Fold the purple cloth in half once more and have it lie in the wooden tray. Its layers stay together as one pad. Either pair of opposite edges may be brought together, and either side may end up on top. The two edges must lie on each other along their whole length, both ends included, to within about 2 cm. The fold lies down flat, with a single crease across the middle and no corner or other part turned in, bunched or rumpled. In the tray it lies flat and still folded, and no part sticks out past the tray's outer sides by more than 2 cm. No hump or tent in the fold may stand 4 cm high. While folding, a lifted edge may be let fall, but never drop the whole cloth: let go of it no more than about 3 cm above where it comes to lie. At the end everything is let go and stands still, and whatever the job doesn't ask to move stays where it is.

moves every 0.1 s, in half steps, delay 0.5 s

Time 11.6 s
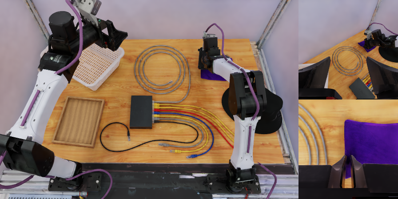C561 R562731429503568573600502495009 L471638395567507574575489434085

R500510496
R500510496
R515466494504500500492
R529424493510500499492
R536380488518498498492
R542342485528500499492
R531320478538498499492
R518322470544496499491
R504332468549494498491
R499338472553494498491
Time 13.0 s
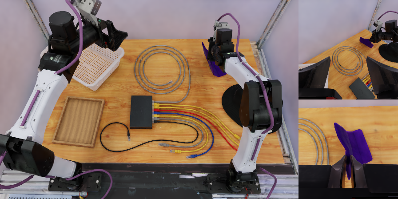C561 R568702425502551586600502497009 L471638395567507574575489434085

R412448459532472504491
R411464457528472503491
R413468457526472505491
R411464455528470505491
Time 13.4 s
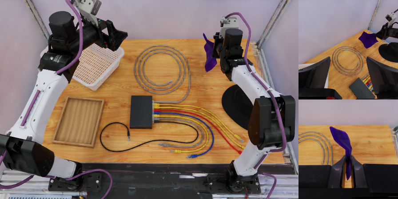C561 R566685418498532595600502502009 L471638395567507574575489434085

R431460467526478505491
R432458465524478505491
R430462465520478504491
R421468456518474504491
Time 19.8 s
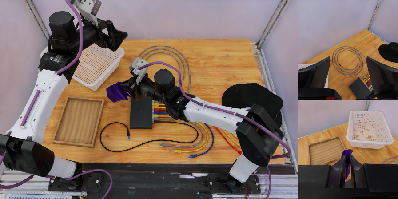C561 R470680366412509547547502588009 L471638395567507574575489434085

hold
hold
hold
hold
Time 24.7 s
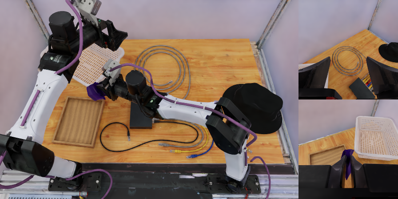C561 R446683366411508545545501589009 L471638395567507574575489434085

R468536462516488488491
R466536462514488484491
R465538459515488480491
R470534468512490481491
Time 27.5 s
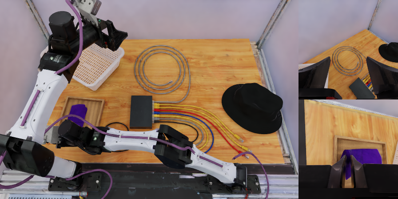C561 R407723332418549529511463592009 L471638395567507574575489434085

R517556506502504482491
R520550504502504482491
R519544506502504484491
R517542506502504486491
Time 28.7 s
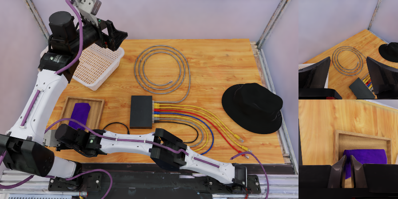C561 R407731333423555532510460591009 L471638395567507574575489434085

hold
R502502500500500500521
R500500500500500500521
R500496500500500500519
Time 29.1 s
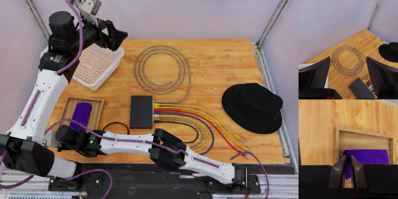C561 R408732333424556533510460591009 L471638395567507574575489434085

R498490502
R496492500
R496490500
R496492500
R498462500501500510500
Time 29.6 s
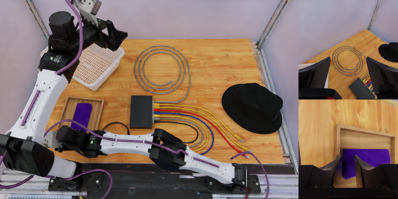C561 R409733333425557533510460591028 L471638395567507574575489434085

R502430500502500520500
R513404506499500526500
R523374513494500532500
R531346528485502537500
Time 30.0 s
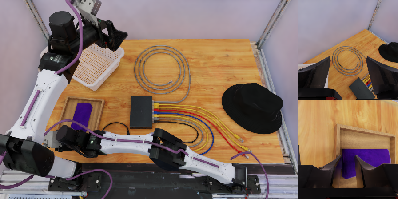C561 R409733333425557533510460591029 L471638395567507574575489434085

R517358528486502535500
R529360544480504534500
R541370547476504531500
R561384544469504526500
R545402530475502521500
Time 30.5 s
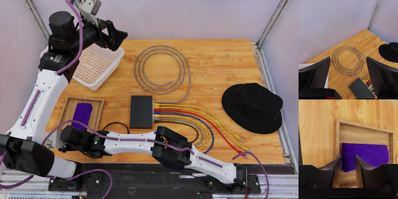C561 R413728332423555532510462592029 L471638395567507574575489434085

R525420513484500518500
R507450493490496513500
R502478482491494507500
R502484482493496505500
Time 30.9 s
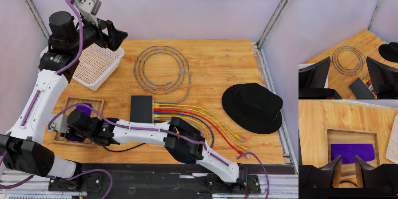C561 R420713340419550530518472594029 L471638395567507574575489434085

R504484484494496503500
R503480488496498503500
R501474492
R501474494
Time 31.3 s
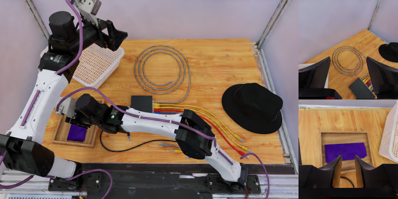C561 R422705344416546530522478595029 L471638395567507574575489434085

R500482498
R500496498
R500508500
R500512502
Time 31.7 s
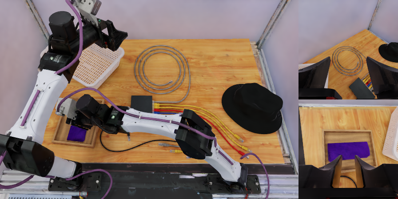C561 R423705343416547528521481596029 L471638395567507574575489434085

R500510502
R498508502
R498508502
R500508502
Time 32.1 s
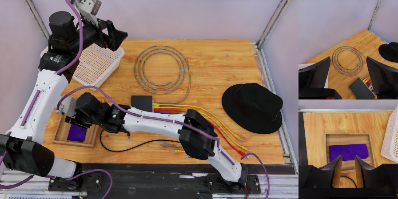C561 R423701342415545527521481596029 L471638395567507574575489434085

R500508502
R498508502
R500508502
R500508502
R498508502
R498508502
R498506502
R498508500
R498506500
R498506500
R498506500
R498506500
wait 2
R500496500
R500494502
R500494502
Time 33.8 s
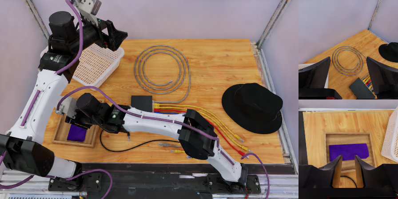C561 R423703342415545527521481596029 L471638395567507574575489434085

R500494502
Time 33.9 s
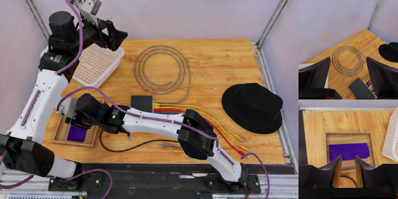C561 R423703342415546527521481596029 L471638395567507574575489434085

done
